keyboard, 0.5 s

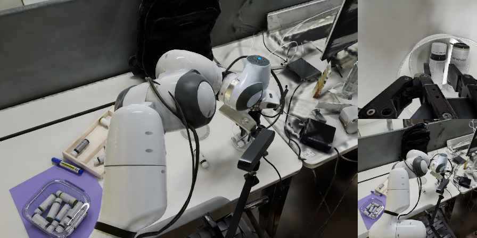R 259 956 768, 4 100 -5, -65 7 76, 27. Camera 1002, 0 75 66, 100 0 0

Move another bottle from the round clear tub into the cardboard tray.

> d2 f10 s1
